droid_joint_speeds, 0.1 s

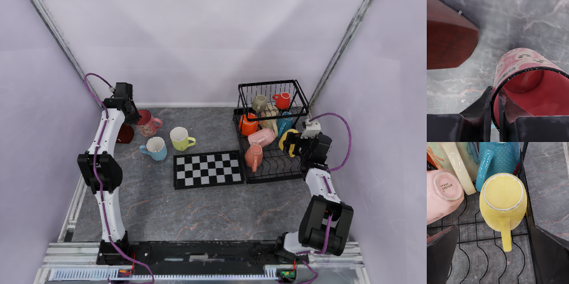R joints -20 87 51 10 -19 -7, 427 -396 149, 91 4 -42, 3 -100 -4, 87. L joints -1 130 130 -57 -13 -23, 541 324 150, 52 22 -83, 44 -90 4, 7. Camera -94 -40 981, 53 0 -85, 0 -100 0

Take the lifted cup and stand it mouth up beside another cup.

[-0.03, 0.05, -0.03, 0.10, -0.04, -0.02, 0.00, 0.02, -0.01, -0.10, 0.03, 0.05, -0.01, 1.00]
